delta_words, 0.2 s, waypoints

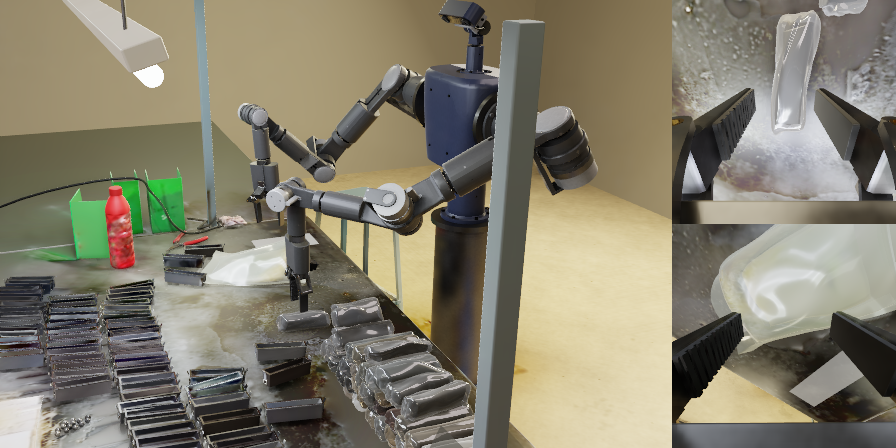R -202 785 2156, 7 100 1, -86 6 50, 74. L -99 885 1804, 1 100 10, 43 9 -90, 54. Camera 956, 0 34 94, 100 0 0

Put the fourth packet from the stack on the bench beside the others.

R right 0 tipaway 0 L right 17 up 71 near 40 tipaway 0 open 1
